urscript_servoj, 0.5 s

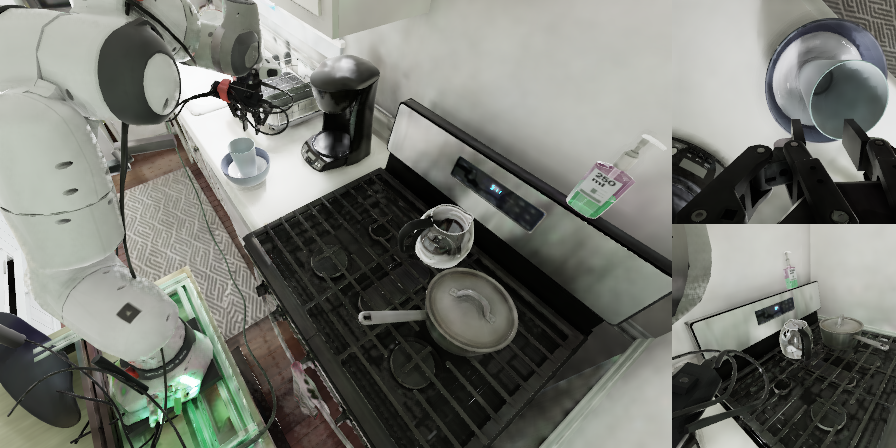R joints 27 18 17 -105 3 123 4, 440 453 210, -9 10 -99, -63 76 14, 36. Camera 173 -386 793, 36 51 -78, 82 -57 0
servoj([0.4764, 0.3121, 0.3021, -1.8299, 0.0481, 2.1413, 0.0619])
rq_move(152)

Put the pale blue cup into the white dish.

halt
